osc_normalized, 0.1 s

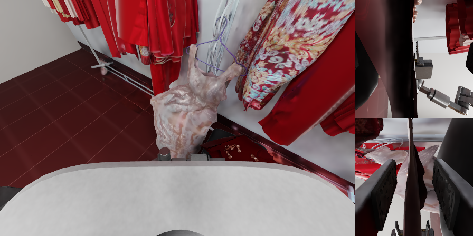R 154 -540 104, 94 34 -2, -1 -1 -100, 30. L 238 -242 107, -1 -100 1, -1 1 100, 93. Base. Camera 65 2 826, 56 0 -83, 0 -100 0

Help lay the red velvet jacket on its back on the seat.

[-0.001, 0.001, 0.002, 0.000, 0.000, 0.000, 0.64, 0.013, 0.174, -0.008, 0.000, 0.000, 0.000, -1.00, 0.000, 0.000, 0.000]
